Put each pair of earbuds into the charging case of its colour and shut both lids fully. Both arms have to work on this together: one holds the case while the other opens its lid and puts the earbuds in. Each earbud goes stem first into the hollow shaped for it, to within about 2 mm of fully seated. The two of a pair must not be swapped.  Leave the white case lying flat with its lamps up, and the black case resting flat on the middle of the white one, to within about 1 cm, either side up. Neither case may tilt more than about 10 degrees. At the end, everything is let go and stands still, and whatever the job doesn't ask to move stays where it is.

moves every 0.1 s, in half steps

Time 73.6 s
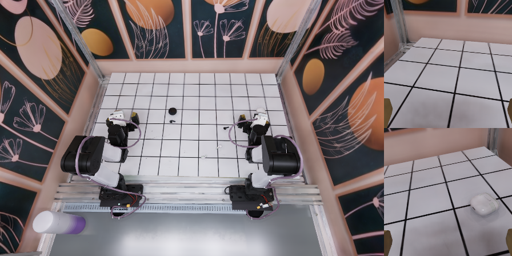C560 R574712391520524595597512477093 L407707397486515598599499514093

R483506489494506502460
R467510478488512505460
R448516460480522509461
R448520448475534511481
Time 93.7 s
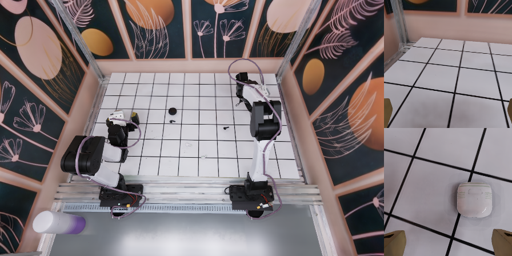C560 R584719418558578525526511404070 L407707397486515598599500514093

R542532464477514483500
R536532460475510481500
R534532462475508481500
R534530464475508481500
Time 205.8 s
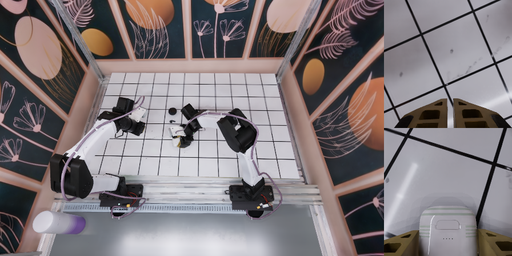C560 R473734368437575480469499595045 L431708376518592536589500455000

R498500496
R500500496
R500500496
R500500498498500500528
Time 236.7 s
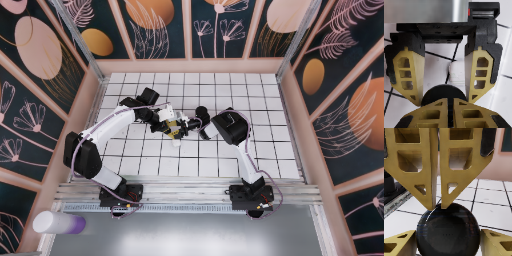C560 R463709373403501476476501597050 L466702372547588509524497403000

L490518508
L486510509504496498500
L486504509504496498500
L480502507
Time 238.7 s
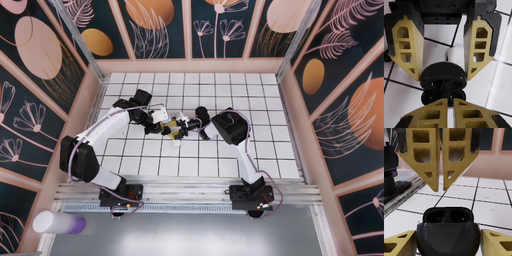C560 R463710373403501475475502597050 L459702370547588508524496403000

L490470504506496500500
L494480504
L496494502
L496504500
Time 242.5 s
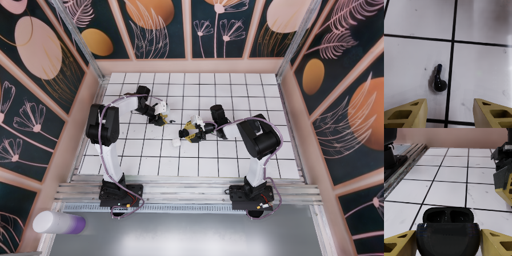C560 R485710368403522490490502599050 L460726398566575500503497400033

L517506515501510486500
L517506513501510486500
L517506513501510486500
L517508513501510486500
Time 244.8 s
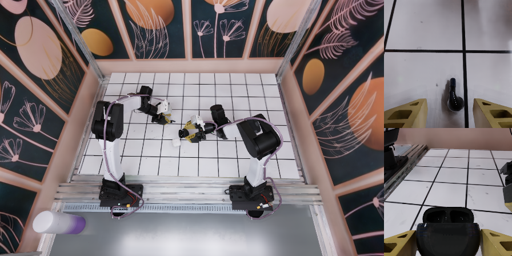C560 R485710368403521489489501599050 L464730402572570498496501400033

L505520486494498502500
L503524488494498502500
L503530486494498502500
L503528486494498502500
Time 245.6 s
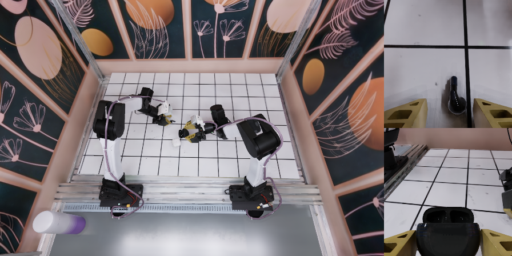C560 R485710368403521489489501599050 L465733402572570498496500400033

L503518484
L503516486
L503516486
L503516486494498502500
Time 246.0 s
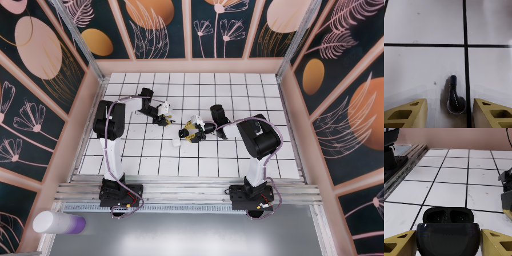C560 R485710368403521489489501599050 L465734401572570498497500400033

L503514486
L504508492
L502504496
hold
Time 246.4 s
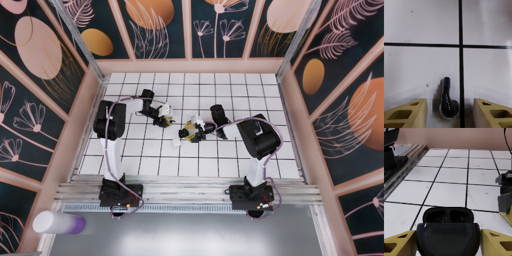C560 R485710368403521489489501599050 L465735400572570497497498400033

hold
hold
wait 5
L498500498500500502477
L498498498500500502477
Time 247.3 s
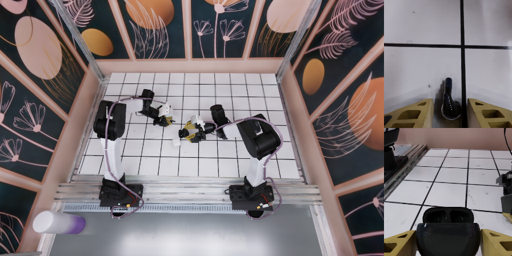C560 R485710368403521489489501599050 L465735401572570497497499400019

L498498498500500502487
L498498498
L498498498
L498498498
L496498498498500502506
L496498498
L498498498
L498498498
L498498498
L498498498
L498498498
L498498498
L498498498
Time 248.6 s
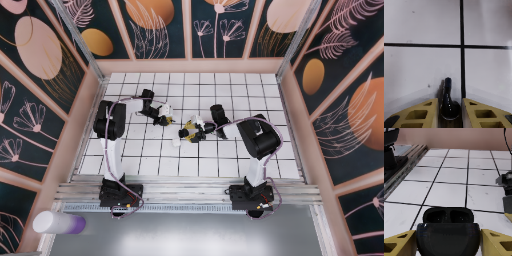C560 R485710368403521489489501599050 L465735400572570497497499400015

hold
hold
hold
hold
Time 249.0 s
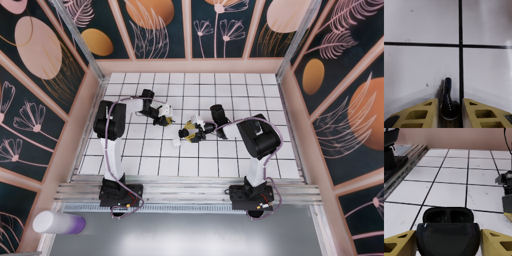C560 R485710368403521489489501599050 L465735400571570496497498400015

hold
R472500505500496506490 L494488500
R442500511499490514490 L488480499
R417500516497486522490 L482470497
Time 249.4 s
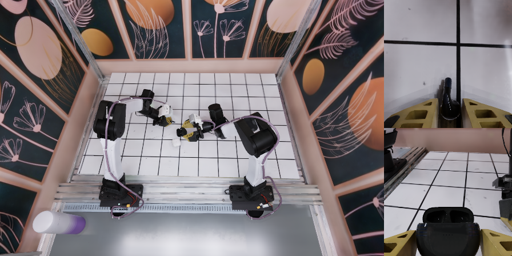C560 R481711370403519487487502599050 L465735399570571495497496400015

R434500507497488518490 L484470501
R434488507499488522490 L466468500508500496500
R428478511501486526490 L444464501512500493500
R411482514499484530490 L426462497514500491500
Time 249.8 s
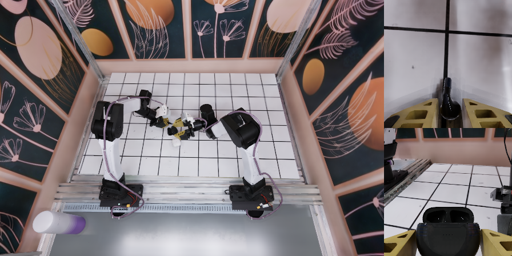C560 R469711373402509480481502598050 L459734397568573493498493400015

R436490503497488520490 L442464501514502491500
R468488494499494514490 L444466493514504489500
R494482494500498508490 L439468487512506489500
R498488498502500506490 L427466481512504489500
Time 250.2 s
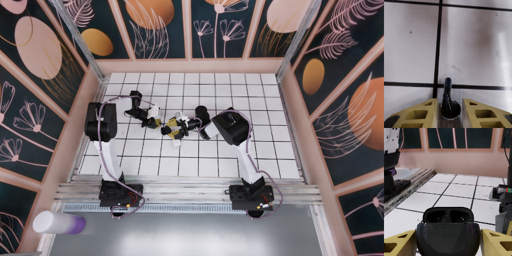C560 R463710373403502476476502597050 L448732395568573494498493400015

R498496498 L425452476508496492500
L432440463504492496500
L463446470506494494500
R498504500 L484446467500486500500
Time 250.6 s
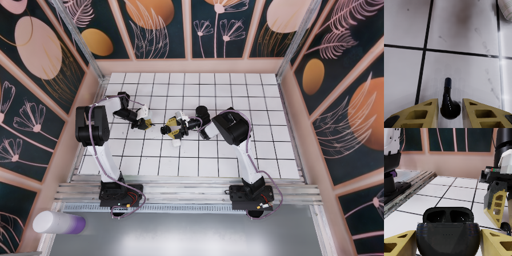C560 R463709373403501476476500597050 L438726390567574496503492400015

R498508500 L498448458492476504500
R498508500 L504440448482464509500
R498508500 L510430449480456511500
R498504500 L518428449479454513500
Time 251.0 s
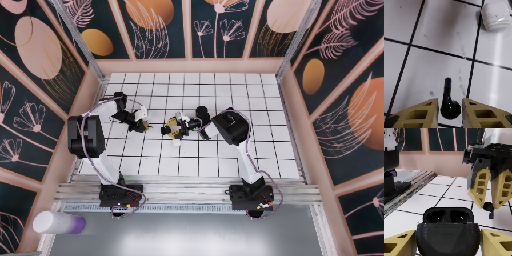C560 R463709373403501476476501597050 L438717381561579500518487403015

L518432447475452513500
L515436445473450513500
L513438443471448513500
L513440441471448513500
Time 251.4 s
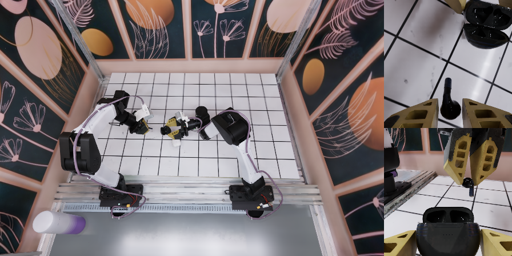C560 R463709373403501475475501597050 L441707372553585502539478411015

L515440443471448513500
L528444459475452511500
L543444476480454509500
L554458501490466504500
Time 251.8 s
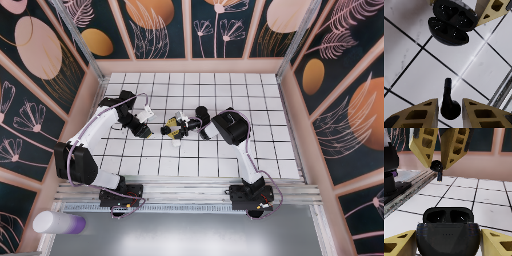C560 R463709373403501475475501597050 L445701363543590498557471423015

L555472515498474498500
L549482526504482496500
L546488534508486494500
L538488538510490492500
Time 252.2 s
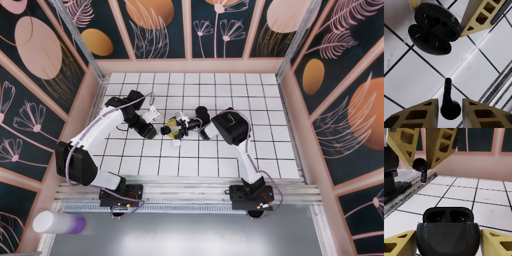C560 R463709373403501475475501597050 L450700360540592496563469429015

L534494540512492489500
L532496545513494487500
L534498544515496487500
L534504542515498487500
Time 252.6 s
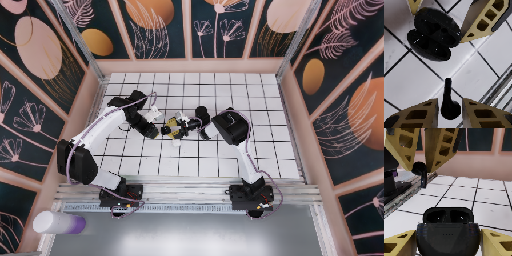C560 R463709373403501475475501597050 L452701361540592497565469430015

L534506540514498489500
L534510538514498489500
L530510535512498489500
L526508533512498489500
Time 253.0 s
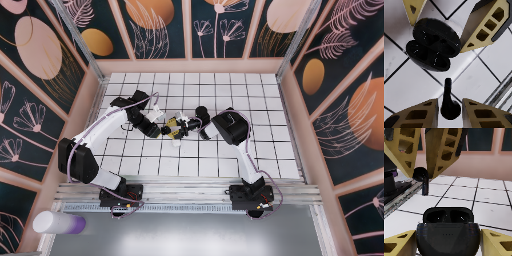C560 R463709373403501475475501597050 L454702363540592498565470430015

L521504531510498490500
L521504529510498490500
L519502527510498490500
L519502527510498490500
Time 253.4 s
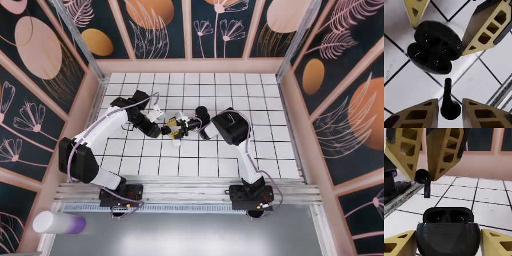C560 R463709373403501476476501597050 L454702363540592499565471430015

L519500525510500490500
L517498521508500492500
L515496515506500492500
L510496510504500494500
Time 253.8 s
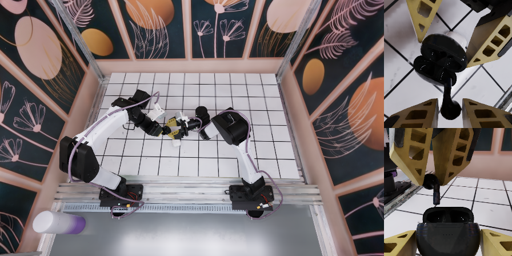C560 R463709373403501476476501597050 L456703366542591502565472429015

L508496504
L504498500
hold
hold
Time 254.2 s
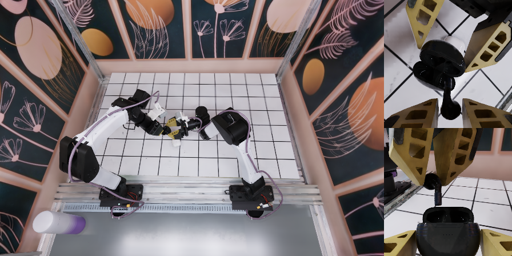C560 R463709373403501476476501597050 L457702367544590503564471429015

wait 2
L502504498
L506510498
L510514498
L512516501
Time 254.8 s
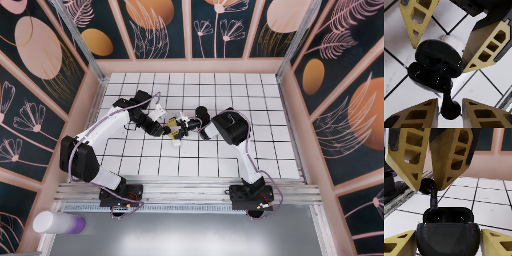C560 R463710373403501476476501597050 L458704366544590502564470429015

L508510506
L506508508
L506506508
L508508506
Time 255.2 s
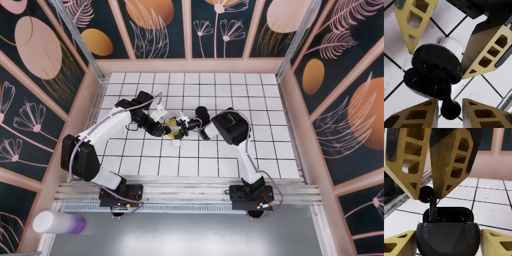C560 R463710373403501476476501597050 L459705366544590502564470429015

L508510506
L504508506
L500504506
L498502506
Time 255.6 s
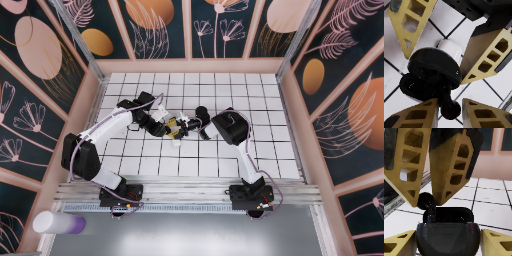C560 R463710373403501476476501597050 L460706366544590502564470429015

L498502504
L498502504
L498502502
hold
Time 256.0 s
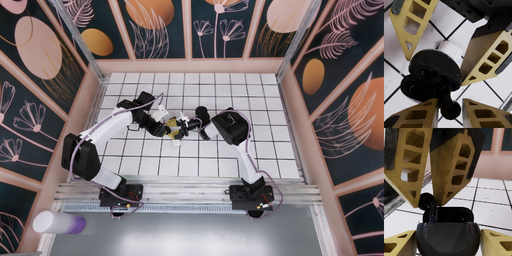C560 R463710373403501476476501597050 L460706367544590502564470429015

hold
hold
hold
hold
L500500504
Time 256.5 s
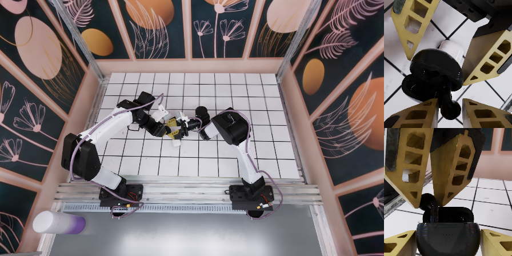C560 R463710373403501476476501597050 L460706367544590502564471429015

L504500506
L508502508
L511502512
L515502511
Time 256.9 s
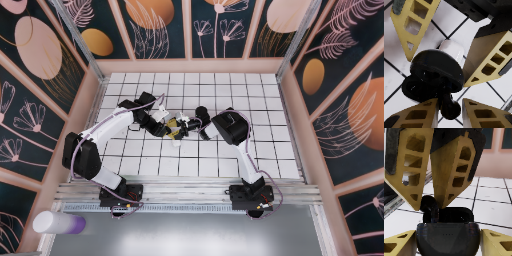C560 R463710373403502476476503597050 L460707367543590502564470430015

R498496502 L515504513
R498494502 L517504513
R498492502 L515506511
R498492502 L510504508
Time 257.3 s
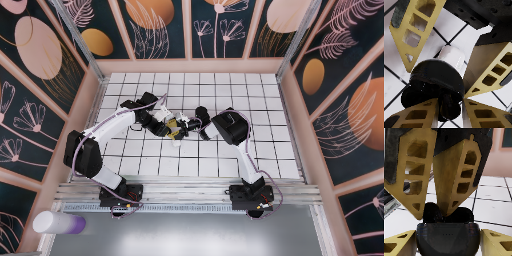C560 R463711372403502476476504597050 L462708368544590503564471429015

R498492502 L506502504
R498492502 L502500504
R498492502
R498494502
R498494502
